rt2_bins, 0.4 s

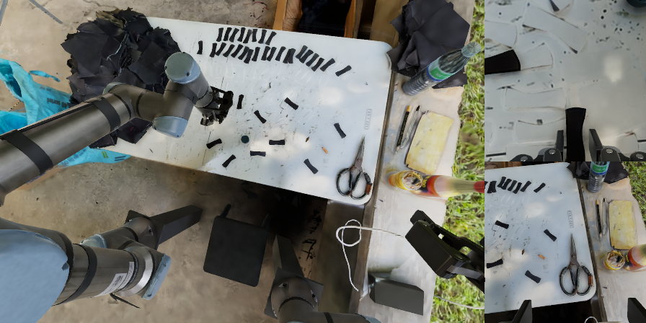R 377 -368 404, 45 -1 -89, -2 -100 0, 88. L 542 163 12, -3 0 -100, -100 -1 3, 27. Camera 358 -104 724, 6 16 -99, 30 -94 -13

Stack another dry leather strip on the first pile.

0 128 128 128 128 128 128 0 128 128 128 128 128 128 173
